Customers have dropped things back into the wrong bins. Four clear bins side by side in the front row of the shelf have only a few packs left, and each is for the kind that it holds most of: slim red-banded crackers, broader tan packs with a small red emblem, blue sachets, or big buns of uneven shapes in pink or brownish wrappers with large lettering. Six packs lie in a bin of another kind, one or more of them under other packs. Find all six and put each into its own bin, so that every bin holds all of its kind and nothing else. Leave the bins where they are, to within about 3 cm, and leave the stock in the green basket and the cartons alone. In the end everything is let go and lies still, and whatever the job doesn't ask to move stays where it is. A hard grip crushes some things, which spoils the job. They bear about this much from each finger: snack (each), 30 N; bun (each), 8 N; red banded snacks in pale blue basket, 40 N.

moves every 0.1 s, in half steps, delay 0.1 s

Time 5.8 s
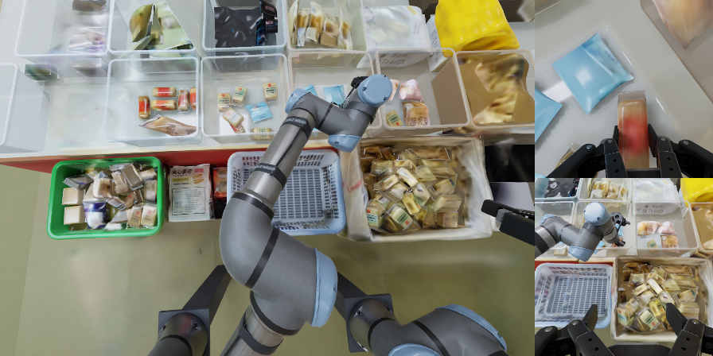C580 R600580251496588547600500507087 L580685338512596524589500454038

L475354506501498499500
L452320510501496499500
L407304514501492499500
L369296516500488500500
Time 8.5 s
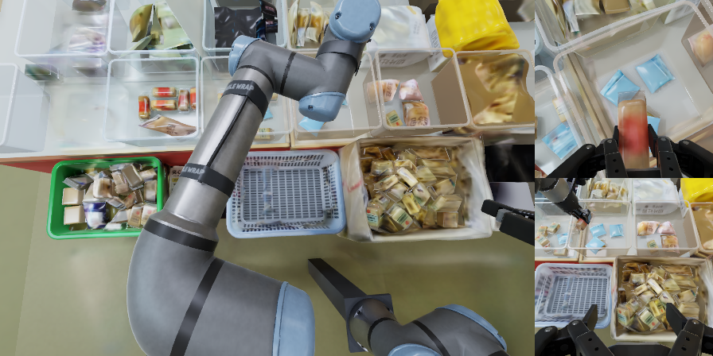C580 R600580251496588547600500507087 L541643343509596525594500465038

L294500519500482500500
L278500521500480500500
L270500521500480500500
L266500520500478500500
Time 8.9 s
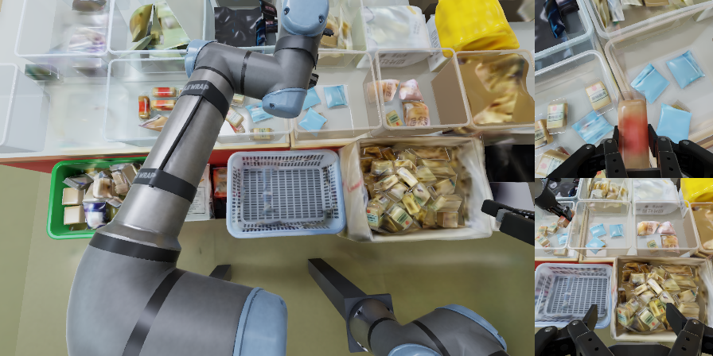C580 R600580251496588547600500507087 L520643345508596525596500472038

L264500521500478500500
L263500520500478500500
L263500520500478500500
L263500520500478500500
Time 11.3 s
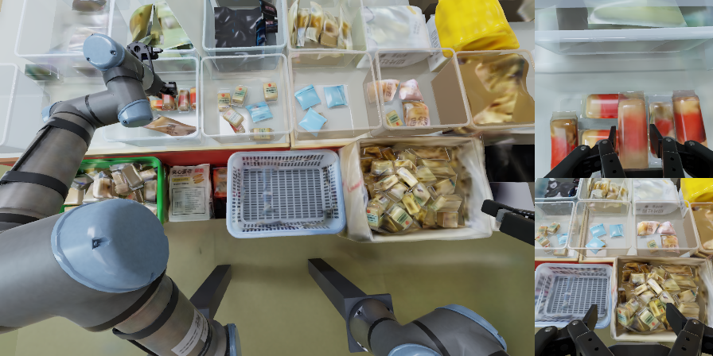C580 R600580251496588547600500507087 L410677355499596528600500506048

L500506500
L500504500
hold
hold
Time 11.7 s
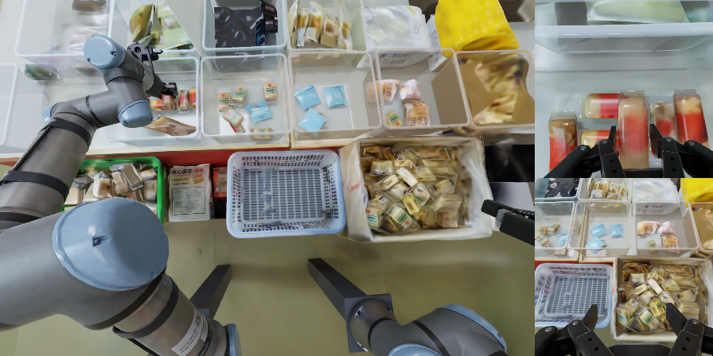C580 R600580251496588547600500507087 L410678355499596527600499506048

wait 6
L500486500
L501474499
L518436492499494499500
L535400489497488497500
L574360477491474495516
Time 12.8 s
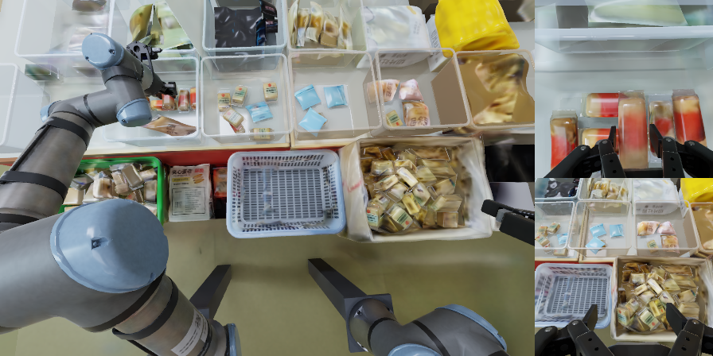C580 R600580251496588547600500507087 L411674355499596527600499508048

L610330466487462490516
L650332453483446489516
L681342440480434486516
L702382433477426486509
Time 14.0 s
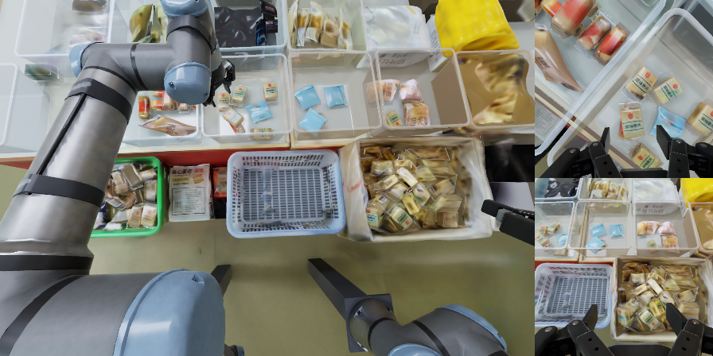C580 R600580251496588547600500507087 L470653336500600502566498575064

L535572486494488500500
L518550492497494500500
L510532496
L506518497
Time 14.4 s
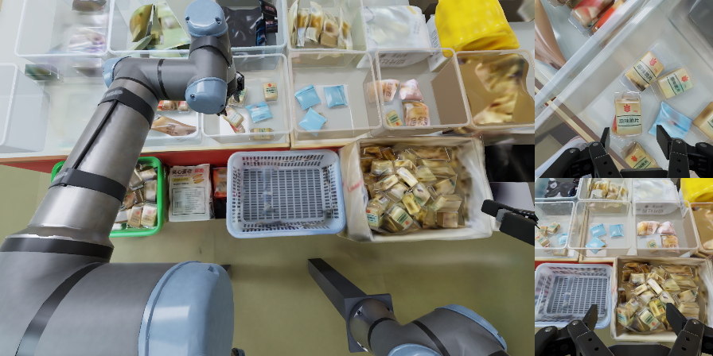C580 R600580251496588547600500507087 L474661334500600500562500578064

L503510497
L503506497
L501504499
hold
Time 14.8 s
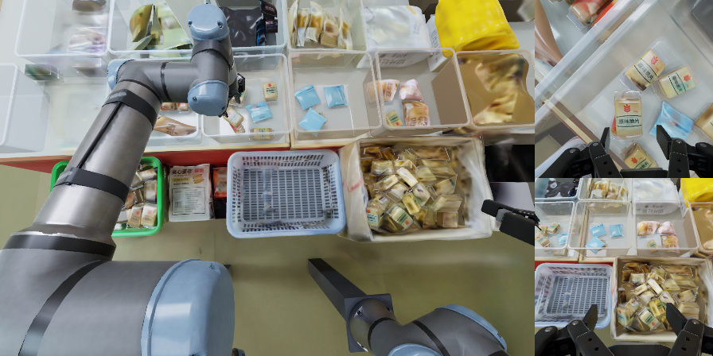C580 R600580251496588547600500507087 L474662334500600500562500578064

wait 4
L499508499
L498518496
L498540496
L497560494
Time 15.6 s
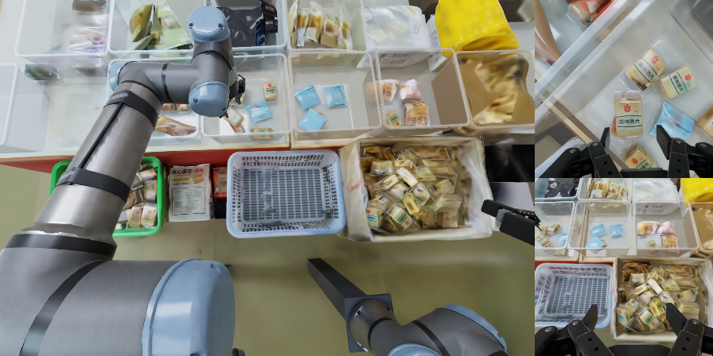C580 R600580251496588547600500507087 L474663334500600500562500578064

L498574496
L497582497
L499576499
L499570499
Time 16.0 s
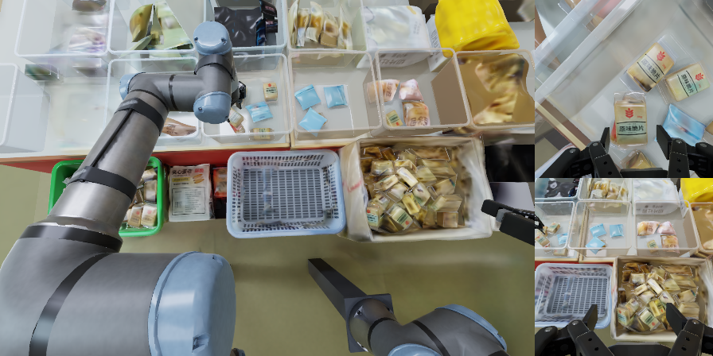C580 R600580251496588547600500507087 L474673333500600500562500578064

L499554499
L499540499
L500526500500500500485
L499516501500500500485
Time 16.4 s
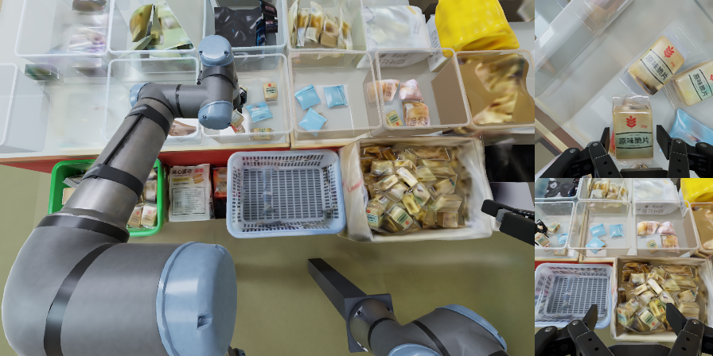C580 R600580251496588547600500507087 L474679333500600500562500578064

L499508501500500500485
L499504501
L499502501500500500492
hold
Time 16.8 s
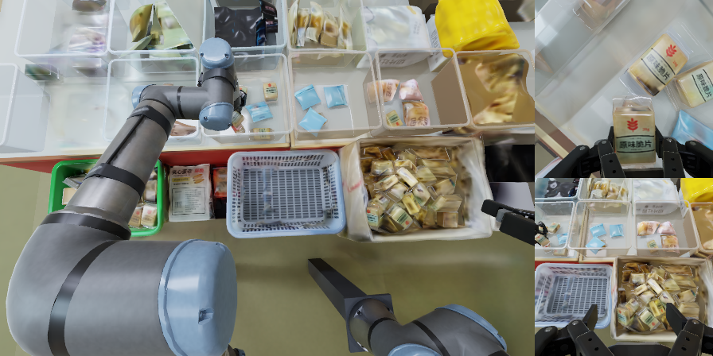C580 R600580251496588547600500507087 L474680333500600500562500578049

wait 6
L499492499
L499486499
L501478499
L501470499
L501472501
L501478501
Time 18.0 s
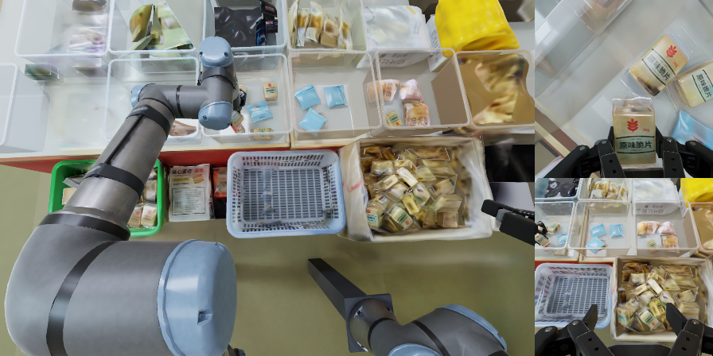C580 R600580251496588547600500507087 L474678333500600499562501578049

L501484501
L500488500
L500490500
L500492500
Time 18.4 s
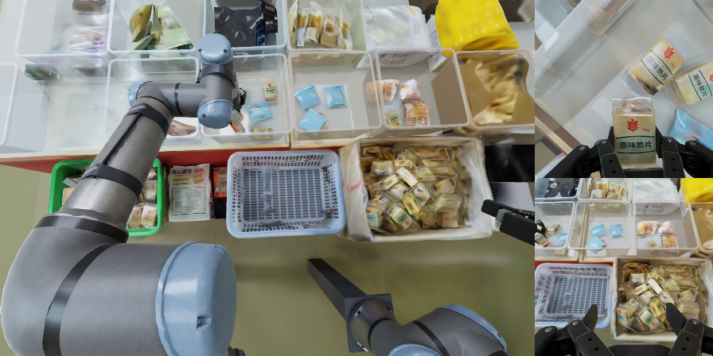C580 R600580251496588547600500507087 L474677333500600499562500578049

L500496500
hold
hold
hold
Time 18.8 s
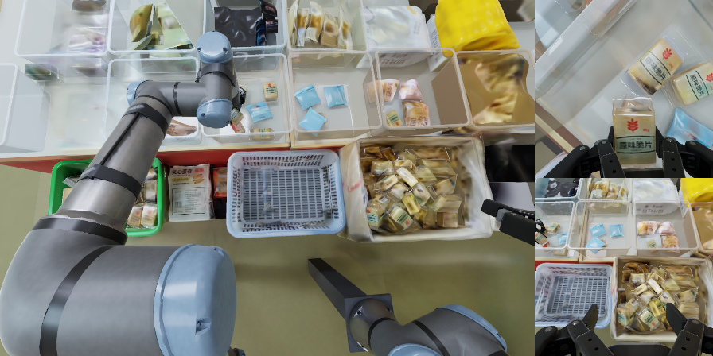C580 R600580251496588547600500507087 L474676333500600500563500578049

hold
L502502507500510500500
L503500517501522501500
L507500542500552503500
L510502565500582506500
L515504594499620507500
L517504618499648510500
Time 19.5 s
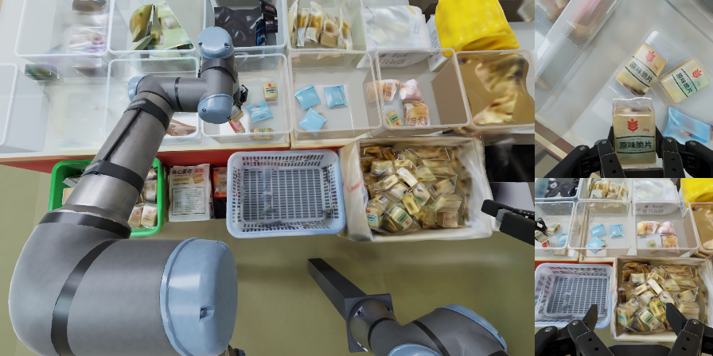C580 R600580251496588547600500507087 L474675339499600501579501561049

L517508624496656510500
L517512621495654511500
L515518597495626509500
L512524575496598507500
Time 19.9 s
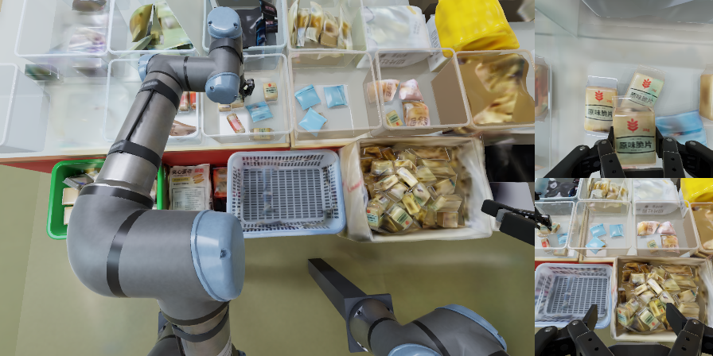C580 R600580251496588547600500507087 L476676354495600501600505502049

L510522548497564506509
L506518528497538503509
L505514515499520501509
L503510506499508501509
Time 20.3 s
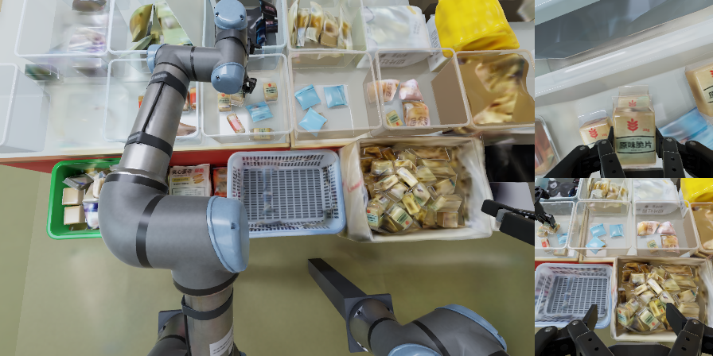C580 R600580251496588547600500507087 L477678360494600502597507476053

L503508503499504501505
L503506500
L503506500
hold
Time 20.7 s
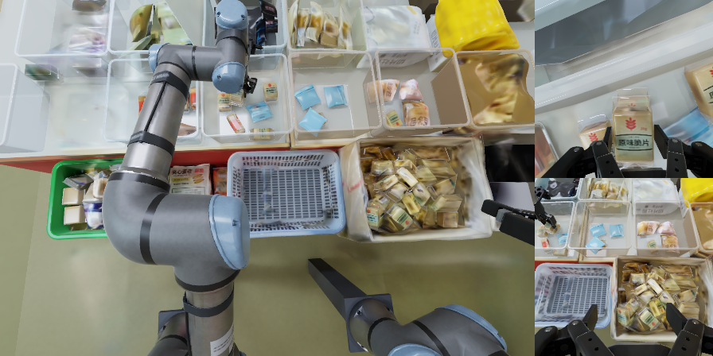C580 R600580251496588547600500507087 L477678360493600502596507474058

hold
hold
hold
hold
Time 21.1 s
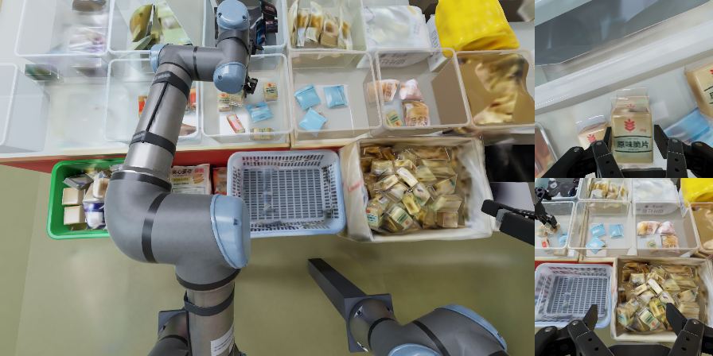C580 R600580251496588547600500507087 L477679360493600501596507475058

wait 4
L498486496501496499500
L498474493501494499500
L496450469506474500495
L495428448510454498495
L491436408516420498495
L487448374521390495490
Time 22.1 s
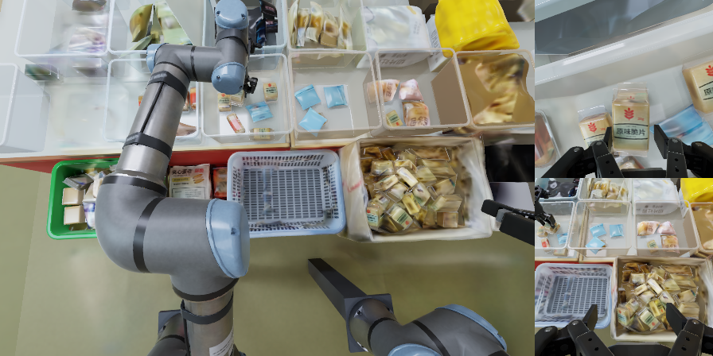C580 R600580251496588547600500507087 L477673356493600503599507487056

L485466359522378494500
L485480353524374492500
L487488374520396494500
L489494401517416494504
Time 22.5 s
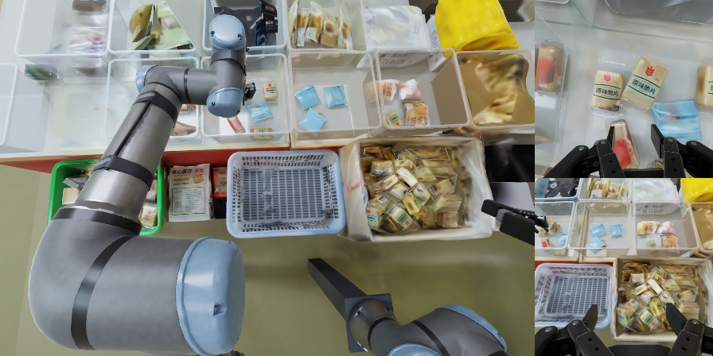C580 R600580251496588547600500507087 L476670339493599509593504537048

L493496435510446496505
L496496460506468497505
L498496479504484498505
L498496490503492500500
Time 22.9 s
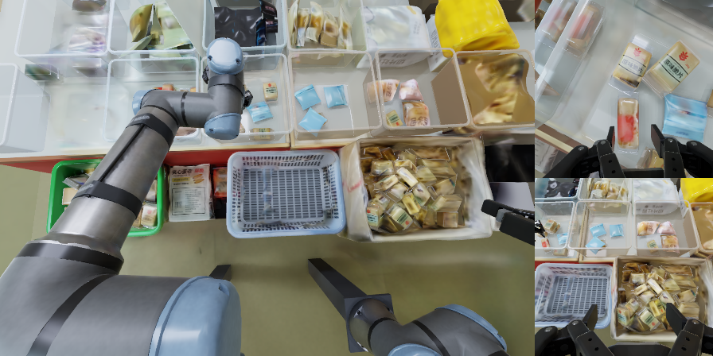C580 R600580251496588547600500507087 L475669331492599511583500556054

L498496496
hold
hold
hold
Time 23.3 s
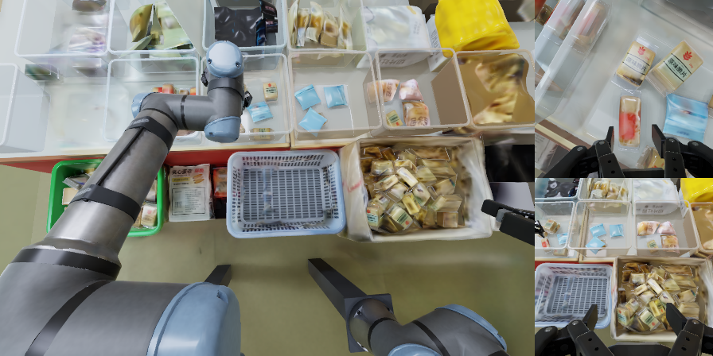C580 R600580251496588547600500507087 L475669331492599512582500558053

hold
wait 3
L499510501500506500500
L497520503500510500500
L496542504500512500500
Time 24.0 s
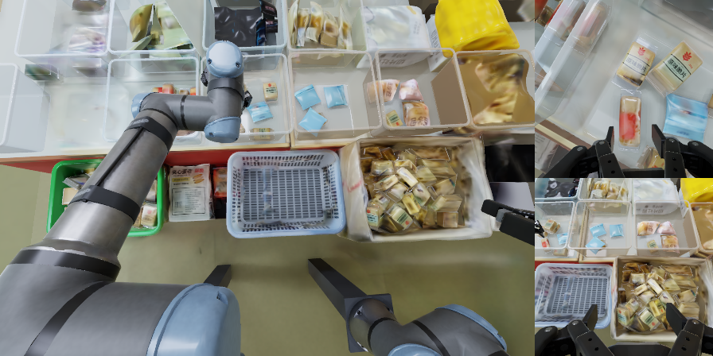C580 R600580251496588547600500507087 L475669331492599512582500557053

L494566503499514499500
L494580500499510499500
L494588500499506499500
L496582499
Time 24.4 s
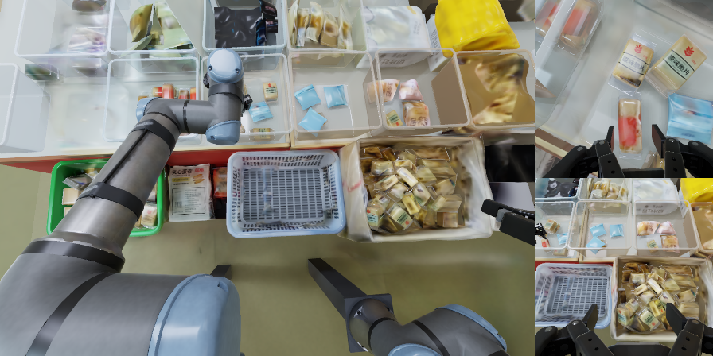C580 R600580251496588547600500507087 L474676332493599513585500552053

L497576497
L497560497
L497546497
L497532497499500501485
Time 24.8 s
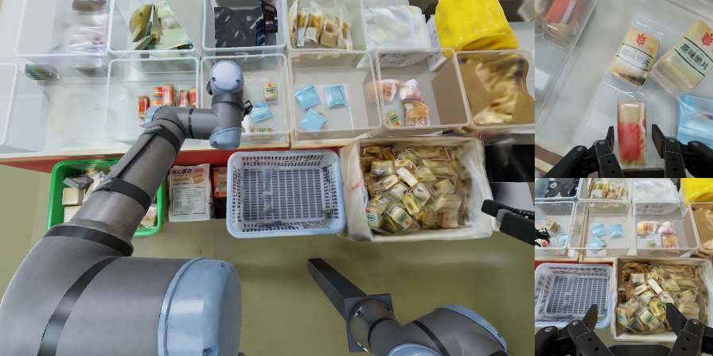C580 R600580251496588547600500507087 L474683332493599513586500552053

L499522499499500501485
L501510493499500501485
L504502487
L505488489499500499493
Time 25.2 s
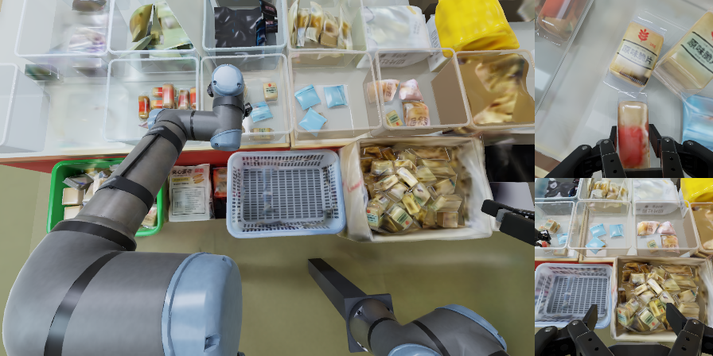C580 R600580251496588547600500507087 L474685332492599512586500552042

L505476489
L501438493
L497404497
L476364508500504500500
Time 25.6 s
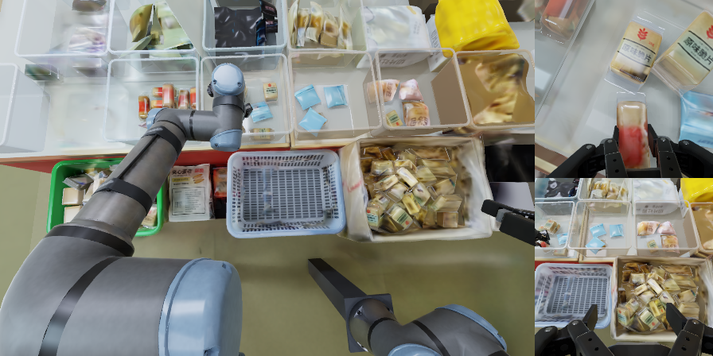C580 R600580251496588547600500507087 L475681330493599512586500552038

L455332518500508500500
L438316524500510500500
L427308527500512500500
L441334521500508500500
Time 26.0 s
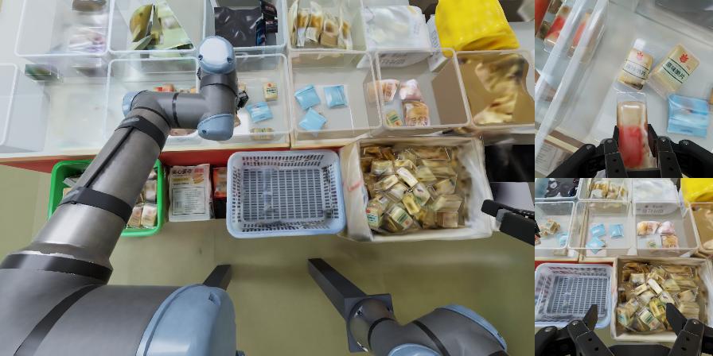C580 R600580251496588547600500507087 L470661332493599512587500549038

L456364514
L473408508
L485444505
L492470503
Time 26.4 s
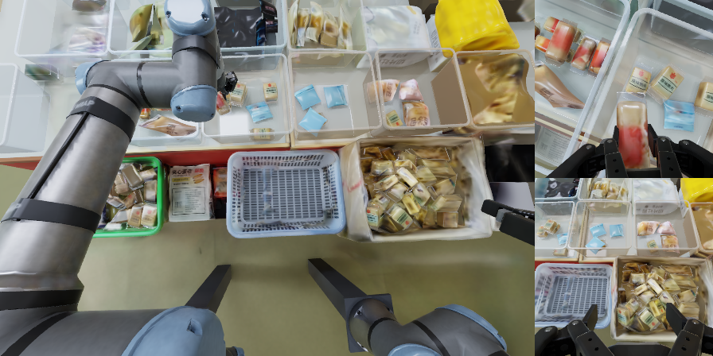C580 R600580251496588547600500507087 L465646334493599512589500547038

L496486502
L497492500
L497496500
hold
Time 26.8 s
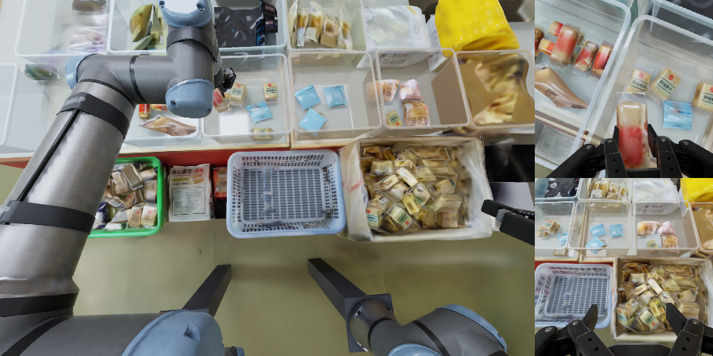C580 R600580251496588547600500507087 L464644334493599512589500546038

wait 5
L490500504500502500500
L480500506500504500500
L448500517500510500500
L420502526500516500500
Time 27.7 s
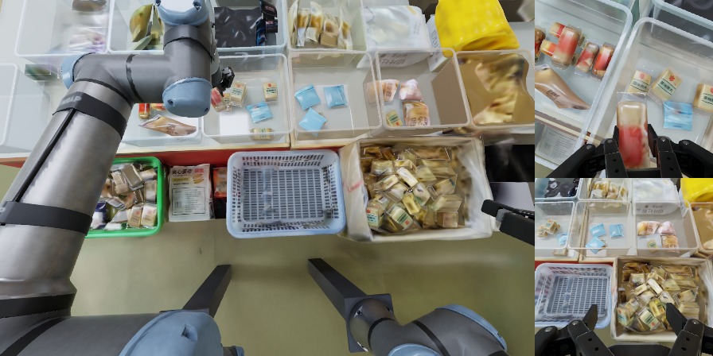C580 R600580251496588547600500507087 L463644335494599512589500546038

L379502537500522500500
L347506548499528499500
L322518554499532499500
L306528558499534499500
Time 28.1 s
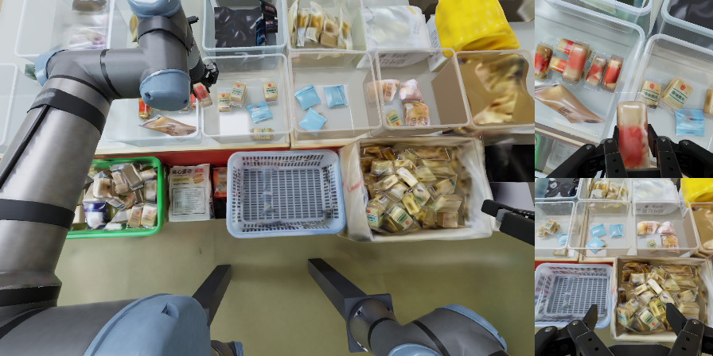C580 R600580251496588547600500507087 L448643340495599513593500537038

L298564561500536500500
L292596562500538500500
L295626561500538500500
L299644560500536500500
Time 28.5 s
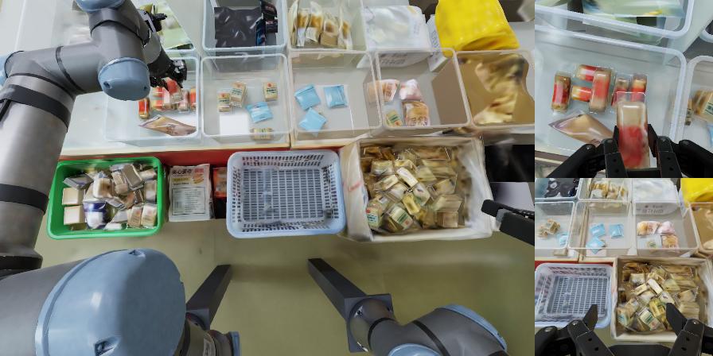C580 R600580251496588547600500507087 L423651347497599514597500523038

L323646552500532500500
L344642545500528500500
L386624532500520500500
L418606522500514500500
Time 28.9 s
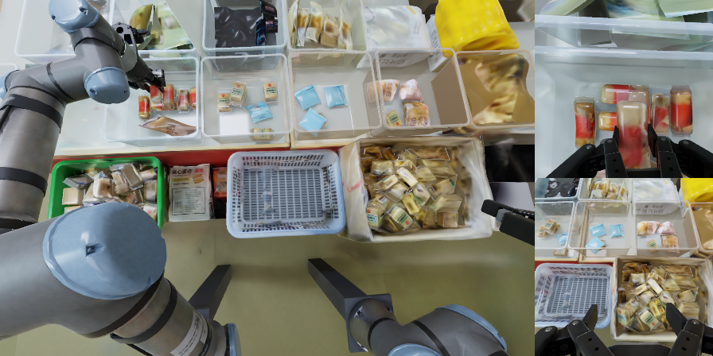C580 R600580251496588547600500507087 L403667353499599514600500510038

L452582512500508500500
L473562508
L486542503500502500509
L493526502500502500509
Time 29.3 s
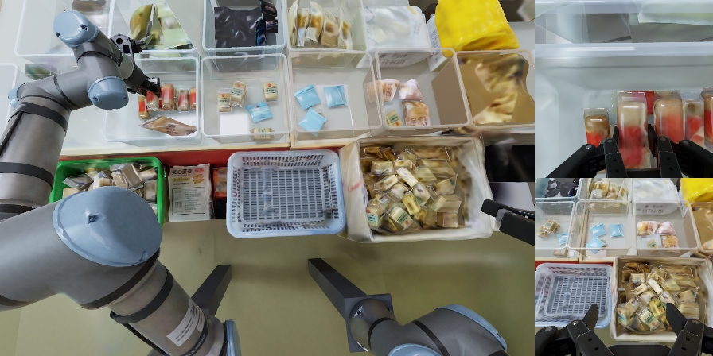C580 R600580251496588547600500507087 L397676355499599514600500507038

L497518500500502500509
L500512500499500501509
L501510499
L501510499
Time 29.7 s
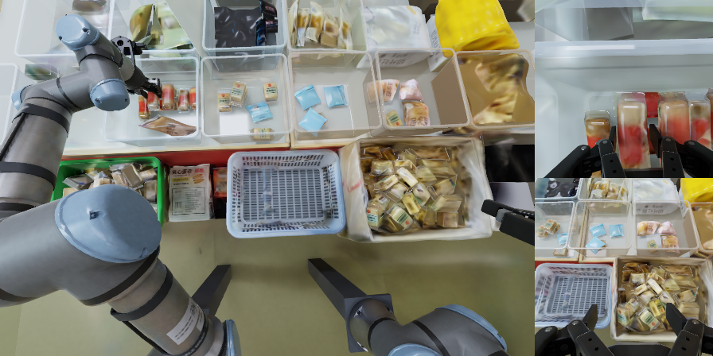C580 R600580251496588547600500507087 L396677355499599515600500506047

L501508499
L503506500
hold
hold
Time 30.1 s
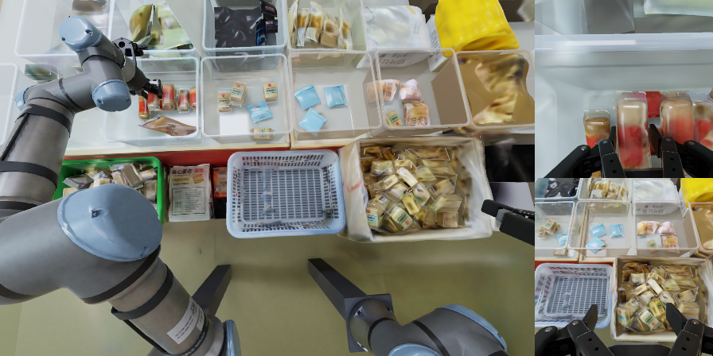C580 R600580251496588547600500507087 L397678355499599514600500506047

hold
hold
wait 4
R504512510499498499476 L497486494
R508526521496498499476 L494474492
